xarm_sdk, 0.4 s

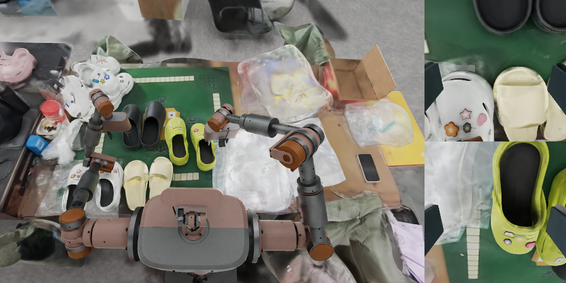R 431 -79 899, 12 9 -99, -18 98 6, 76. L 462 385 872, -2 0 -100, 2 -100 0, 78. Camera -141 -40 1900, 49 -1 -87, 1 -100 2
right.set_servo_cartesian([430.5, -78.6, 898.7, 176.2, 7.9, -169.9])
right.set_gripper_position(831)
left.set_servo_cartesian([462.1, 385.4, 872.4, -179.9, 1.3, 1.4])
left.set_gripper_position(850)

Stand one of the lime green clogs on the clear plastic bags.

right.set_servo_cartesian([437.0, -59.4, 892.9, 175.9, 8.0, -168.0])
right.set_gripper_position(827)
left.set_servo_cartesian([462.2, 385.5, 872.4, -179.9, 1.3, 1.3])
